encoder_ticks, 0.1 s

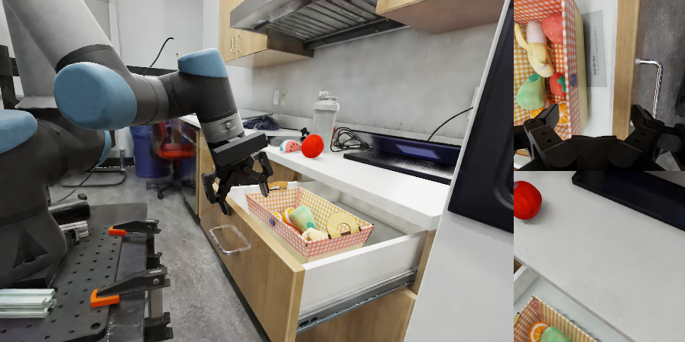R joints -206 -95 150 -164 -79 61, 402 7 -33, 36 4 -93, -93 -8 -36, 85. Camera 217 -464 175, 38 89 -26, 92 -38 7
-296,970,3756,185,1152,2738,85

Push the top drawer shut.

-285,1008,3746,114,1165,2754,85
